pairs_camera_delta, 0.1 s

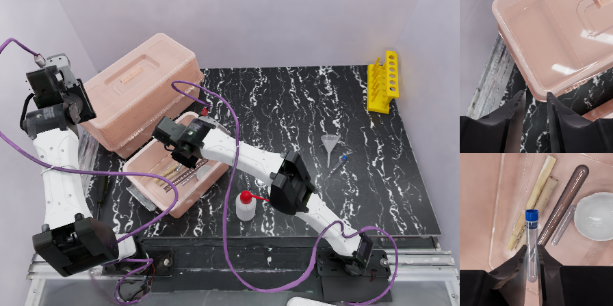R -140 18 958, -10 1 99, 85 52 8, 10. L -391 -115 827, -25 -35 90, 94 -31 14, 26. Camera 941, -3 -50 -86

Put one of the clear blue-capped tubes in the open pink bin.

R: position x=-3 y=+16 z=+31 rotation rx=+0.6 ry=+4.3 rz=+0.3 grip=-10 | L: position x=+0 y=+0 z=+0 rotation rx=-0.1 ry=+0.0 rz=+0.0 grip=+1
